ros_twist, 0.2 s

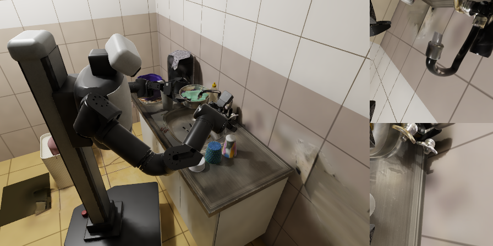R 588 40 202, 60 46 -65, 52 -85 -12, 92. L 416 301 265, 85 -52 5, 19 39 90, 92. Camera 228 -883 936, 11 79 -60, 99 -13 0

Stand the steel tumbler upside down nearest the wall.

right_twist: {linear: {x: -0.106, y: 0.097, z: 0.071}, angular: {x: 1.03, y: 0.27, z: -0.07}}
right_gripper: {position: 0.092}
left_twist: {linear: {x: 0.000, y: 0.000, z: 0.000}, angular: {x: 0.00, y: 0.00, z: 0.00}}
left_gripper: {position: 0.092}
